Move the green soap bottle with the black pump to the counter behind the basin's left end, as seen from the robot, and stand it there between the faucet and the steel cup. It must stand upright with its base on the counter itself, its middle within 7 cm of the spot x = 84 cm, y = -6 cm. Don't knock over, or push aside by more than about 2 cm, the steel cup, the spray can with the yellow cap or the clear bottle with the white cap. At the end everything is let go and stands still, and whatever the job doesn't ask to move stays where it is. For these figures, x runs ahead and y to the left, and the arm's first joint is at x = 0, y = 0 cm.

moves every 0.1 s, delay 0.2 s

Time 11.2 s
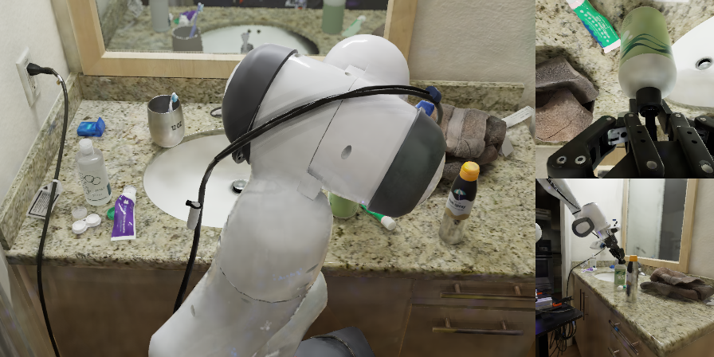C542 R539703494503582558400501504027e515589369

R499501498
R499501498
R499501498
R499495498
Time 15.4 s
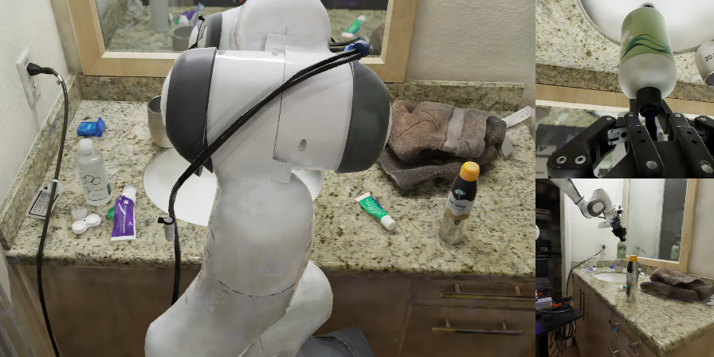C542 R494667524492580559401500487027e500586374

R433493580499497499490
R433498583
R434503585
R435506586499498499490
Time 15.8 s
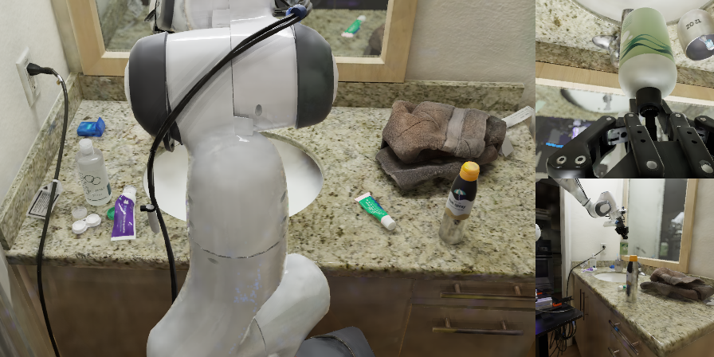C542 R475662542490581558401500483027e488589390

R439511582
R443515577
R452525567500499500490
R459533558
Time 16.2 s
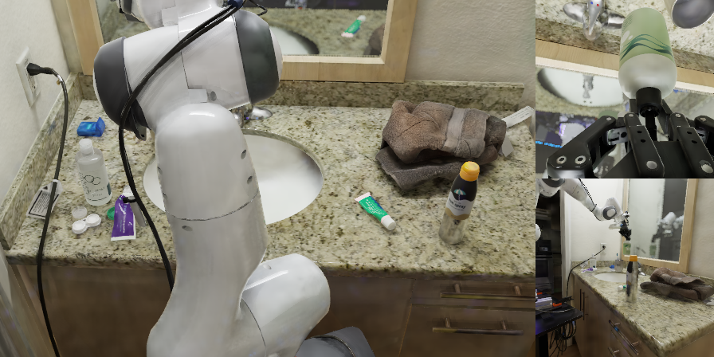C542 R457663562490581558402501482027e475597408

R468547544
R475558534
R482564523
R487564518
